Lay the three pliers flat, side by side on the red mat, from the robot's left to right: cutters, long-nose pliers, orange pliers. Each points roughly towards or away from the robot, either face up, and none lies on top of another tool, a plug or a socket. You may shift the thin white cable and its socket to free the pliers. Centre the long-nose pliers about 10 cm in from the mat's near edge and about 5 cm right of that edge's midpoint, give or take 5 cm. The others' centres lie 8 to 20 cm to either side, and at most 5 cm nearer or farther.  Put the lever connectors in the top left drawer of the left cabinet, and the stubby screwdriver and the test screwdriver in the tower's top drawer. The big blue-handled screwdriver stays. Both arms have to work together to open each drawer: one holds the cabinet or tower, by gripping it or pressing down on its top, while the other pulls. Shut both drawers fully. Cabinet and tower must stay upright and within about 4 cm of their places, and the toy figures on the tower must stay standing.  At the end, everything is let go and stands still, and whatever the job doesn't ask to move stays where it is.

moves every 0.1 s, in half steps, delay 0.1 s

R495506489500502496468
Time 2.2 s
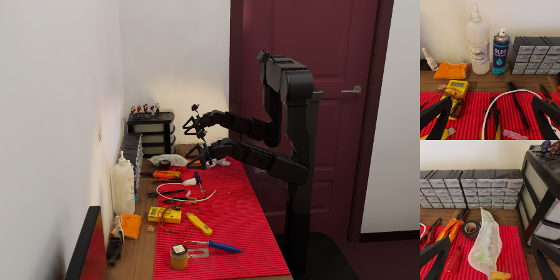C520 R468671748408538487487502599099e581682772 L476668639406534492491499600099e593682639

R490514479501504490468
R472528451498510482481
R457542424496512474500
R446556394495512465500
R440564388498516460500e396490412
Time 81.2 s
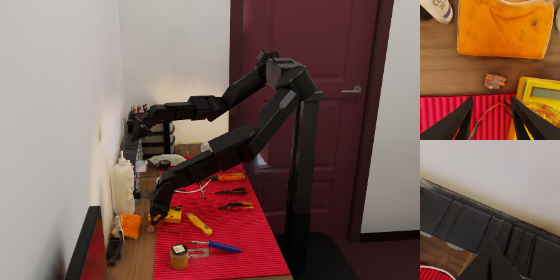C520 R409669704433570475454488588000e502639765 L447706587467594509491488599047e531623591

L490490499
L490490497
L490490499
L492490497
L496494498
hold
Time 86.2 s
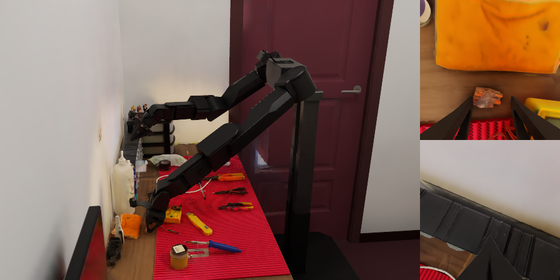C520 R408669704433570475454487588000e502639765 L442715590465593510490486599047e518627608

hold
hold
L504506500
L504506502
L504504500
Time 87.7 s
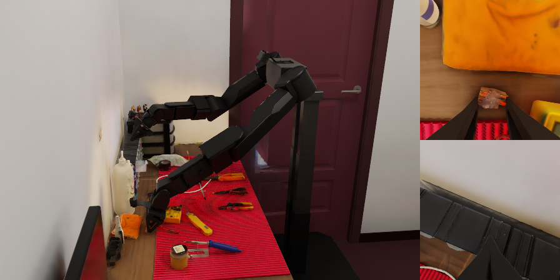C520 R408669704433570475454487588000e502639765 L442716588465594501490495599033e522629604

L500500498498500500488
L500500498498500500488
L500492496
L500482496
L500460500
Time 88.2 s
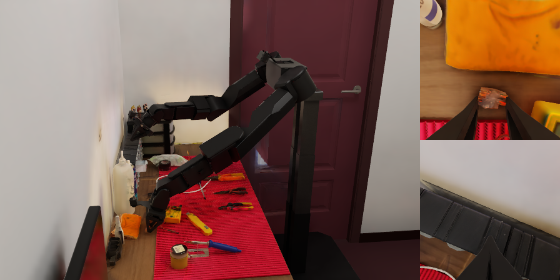C520 R408669704433570475454487588000e502639765 L442715587466594499489497599033e523628603

L499444508
L499424530504504504490
L499410552505504507490
L504406581505508509490
L513406598505508509490
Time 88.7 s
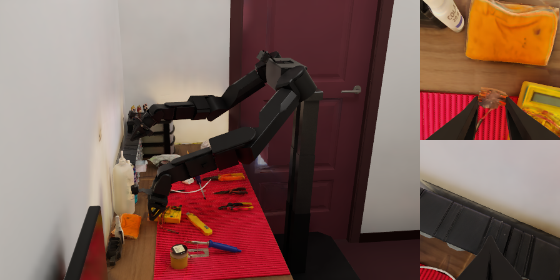C520 R408669704433570475454487588000e502639765 L445700587468595495486501599033e533625591

L517410614505510509490
L517410618505510511490
L509414623503510510490e499482494
L505420621501508508490e481482506
L496428624499508506490
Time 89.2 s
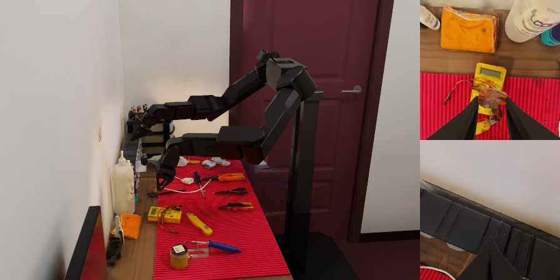C520 R408669704433570475454487588000e502639765 L451682610465594496486499599033e537622586

L480424631501508510490
L472436648503510508490
L471444642501510508490
L460456629501506508490
L448466622499504506490
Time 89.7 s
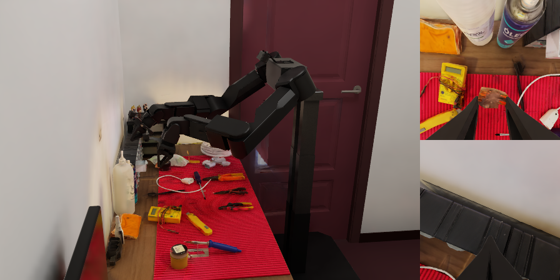C520 R408669704433570475454487588000e502639765 L448669639462592496488500599033e525620596

L439484611500504504490
L431498594500500504490
L440512563e450490580
L447520547498496502490e461490569
L463512527
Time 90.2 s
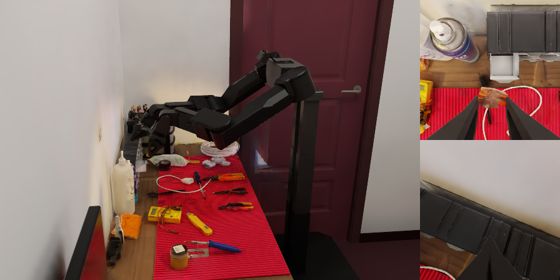C520 R408669704433570475454487588000e502639765 L435670663459591497491499600033e511620616

L477508514
L487500505
L492496503
L495492508
L495492508
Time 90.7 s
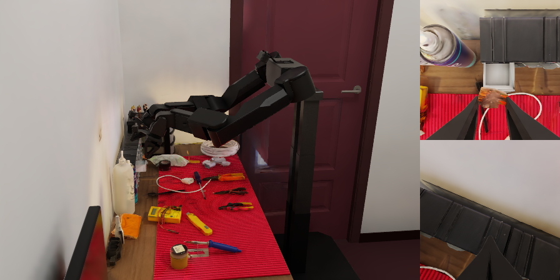C520 R408669704433570475454487588000e502639765 L431672665459591495490501599033e509620621

L495492510
L495492510
L495492506
L496492502
L498496500
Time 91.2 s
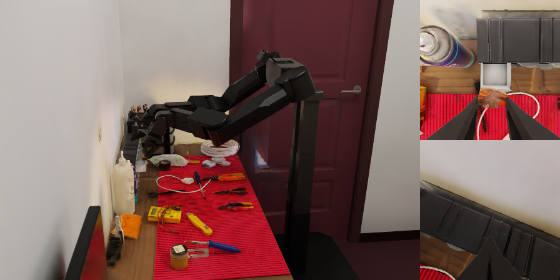C520 R408669704433570475454487588000e502639765 L431672666459591496490500599033e508620622

hold
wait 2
L496502502
L492506501
L484516502
L478524504
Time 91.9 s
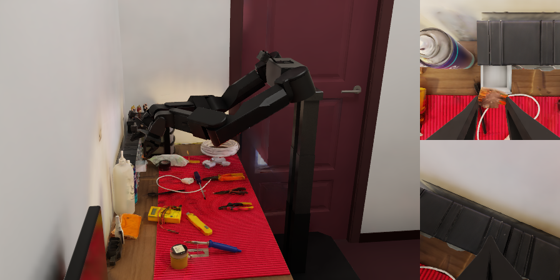C520 R408669704433570475454487588000e502639765 L430672666458591495490500599033e508620623

L478534502
L480538500
L488540497
L496538496
L504534496
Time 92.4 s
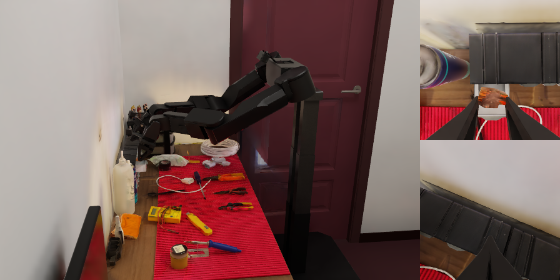C520 R408669704433570475454487588000e502639765 L423677667457590495490501600033e506621628

L510532501
L508522503
L508516505
L508514505
L508514503
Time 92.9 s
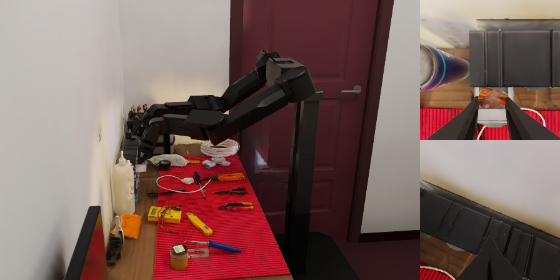C520 R408669704433570475454487588000e502639765 L423680666457590495490501599033e506622629

L508514503500500498514
L508514503500500498506
L506512503
L506512501
L506504499
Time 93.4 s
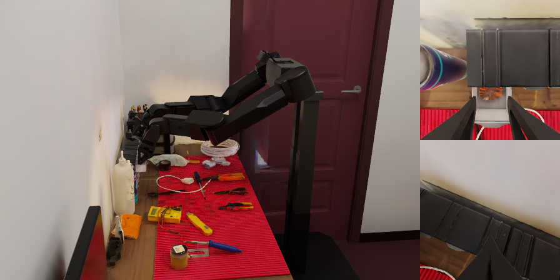C520 R408669704433570475454487588000e502639765 L423680667457590495490501600038e506622630

L504494498
L504480500498502502500
L504468498494504503500
L508458503485512511500
L510456499474518516500
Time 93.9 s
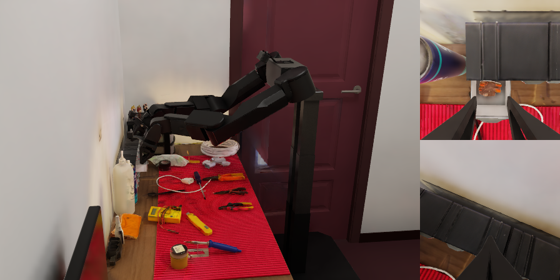C520 R408669704433570475454487588000e502639765 L426679668458591494490503600038e507622629

L520462498464526521462
L524464498455530528462
L536476503451534528478
L541486508447538527500
L541488508445538527500
